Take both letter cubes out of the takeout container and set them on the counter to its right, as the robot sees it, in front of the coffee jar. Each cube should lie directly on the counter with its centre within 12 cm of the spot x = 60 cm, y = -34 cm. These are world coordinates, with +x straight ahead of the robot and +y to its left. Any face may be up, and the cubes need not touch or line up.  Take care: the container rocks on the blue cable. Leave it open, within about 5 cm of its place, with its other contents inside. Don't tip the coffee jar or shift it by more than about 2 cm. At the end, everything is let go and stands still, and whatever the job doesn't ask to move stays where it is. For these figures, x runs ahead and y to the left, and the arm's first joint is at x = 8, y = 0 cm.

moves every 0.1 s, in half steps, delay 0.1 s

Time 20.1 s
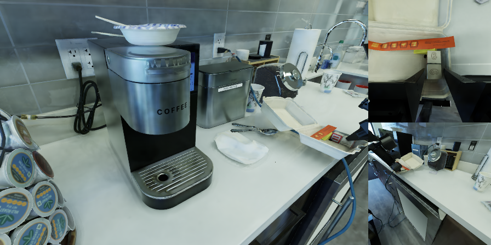C529 R639588379457582538580516557038

R500510498500500500495
R500504500500500500482
R500502500500500500485
R500500500500500500489
R500500500500500500491
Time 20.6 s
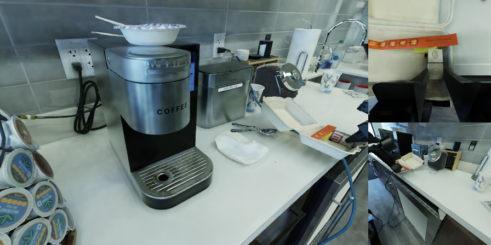C529 R638589378457582538580516558026

R500500500500500500491
R500500500500500500491
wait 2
R504488501
R505476503
R510456506500502500490
R510442508500504500490
R514442515500510500490
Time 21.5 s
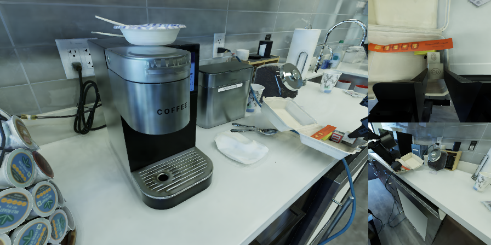C529 R640582379457582538581516556026

R516448523502516500490
R510472516502512500490
R503490505
hold
hold
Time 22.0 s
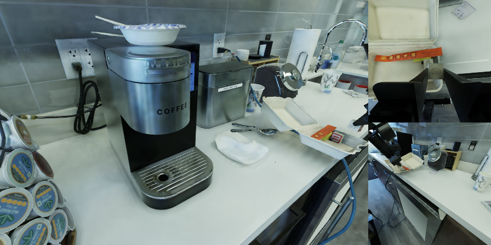C529 R642575382461582542585515550026

hold
R502500508500502500490
R514502530499508496490
R529502559500516492490
R543506584501522489490
R556510600503526487490
R566518607502530485490
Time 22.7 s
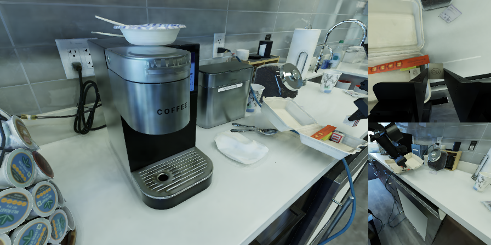C529 R649577398472584546592509539026

R573522605504532483490
R576526599504532484490
R573530585505530486490
R565528570503526489490
R549524550502520491490
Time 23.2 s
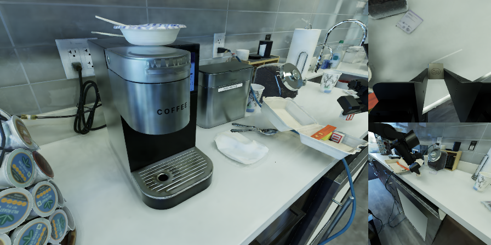C529 R668586420496585552599496514026

R532512529502512493490
R513504511501506498490
R503500503
hold
hold
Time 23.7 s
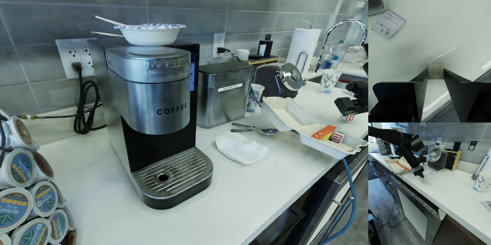C529 R671588424501585553599493509026

hold
R500502502
R500504502
R498506500
R502510500
R502510500
R500504500
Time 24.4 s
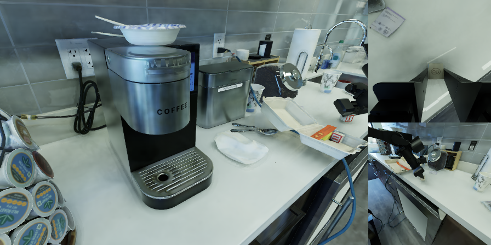C529 R671589424501585553599493509026

R500504500
R500504500
R500508500
R500508500
R500500500
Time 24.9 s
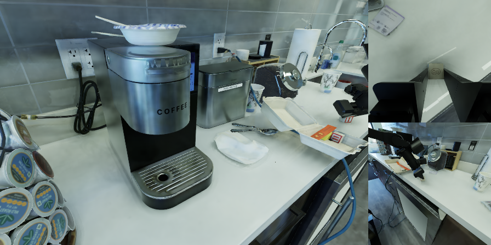C529 R671590424501585553599493509026

R500500500
hold
hold
hold
R500500500500500500514
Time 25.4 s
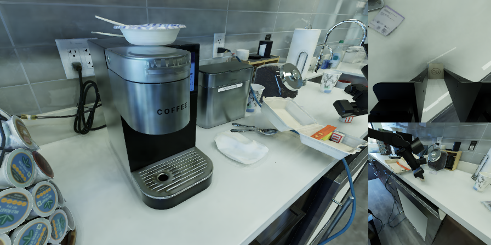C529 R671590424501585553599493509025

R500500500500500500514
R500500500500500500511
hold
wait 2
R501490496
R501478494
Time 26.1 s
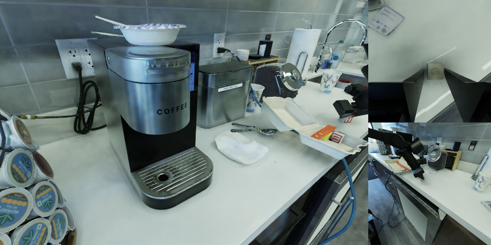C529 R672590424501585553599493509040

R499460488
R499446486
R491448482
R485452479
R488474486
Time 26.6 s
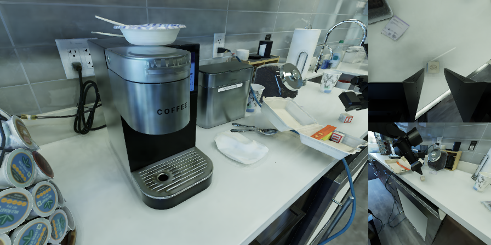C529 R670579420501585553599493509040

R495492495
hold
hold
hold
hold
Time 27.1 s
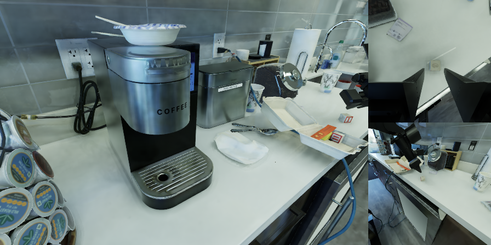C529 R669578419501585553599493509040

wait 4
R495500497500498500500
R476500487499490504500
R456502472498480507500
R433502455497470511500
R419506440495466514500
R414508427496462516500
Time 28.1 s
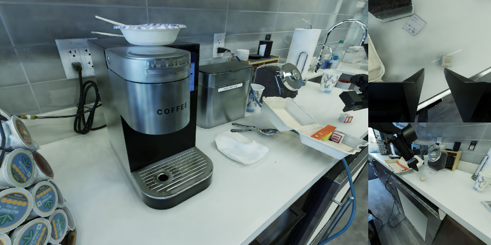C529 R658578411486586550597501526040

R415508416498460515500
R418510411498460515500
R427510413498464515500
R442510422497470513500
R457508436499476511500
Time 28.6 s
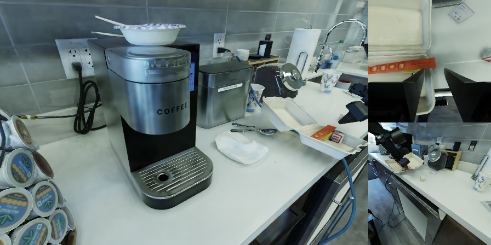C529 R638581390461583539583514554040

R473506459499484506500
R490502484500494502500
hold
hold
hold
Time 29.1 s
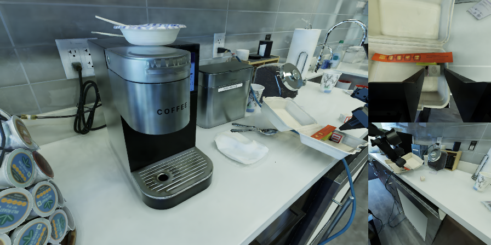C529 R635581385456582537579516560040

hold
R500510502
R499520506
R499528502
R496530501
R493528498
R495524497
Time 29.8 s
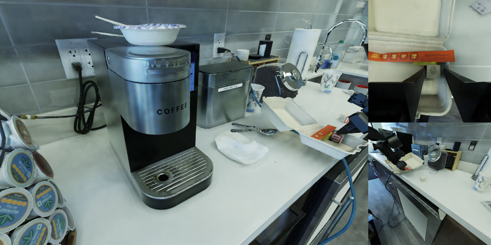C529 R634587385456582537579515560040

R498518499500500500493
R498510499500500500493
R500504500500500500483
R500502500500500500485
R500502500500500500488
